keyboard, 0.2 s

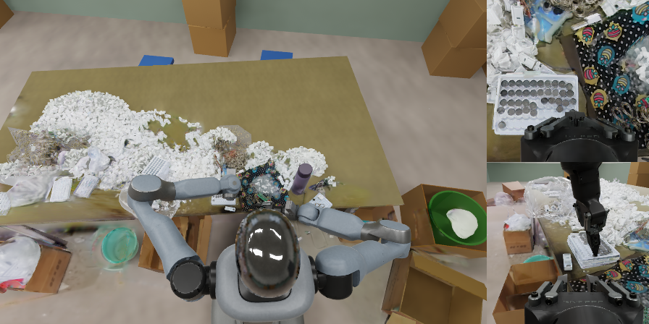R 16 1268 462, -88 40 25, 27 0 96, 28. L -78 1290 537, 1 98 22, 100 -1 -2, 1. Camera 1325, -2 86 50, 100 2 0

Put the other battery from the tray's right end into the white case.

L> a4 r1
